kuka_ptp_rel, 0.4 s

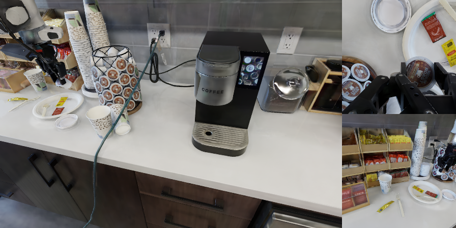R joints 2 9 4 -125 -1 141 15, 577 66 169, 9 2 -100, 16 99 3, 44. Camera 48 -597 506, 76 25 -60, 29 -96 -3

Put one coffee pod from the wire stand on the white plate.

PTP_REL {A1 1.33, A2 7.06, A3 0.55, A4 8.36, A5 1.15, A6 -7.10, A7 2.37}
GRIP(4.3)
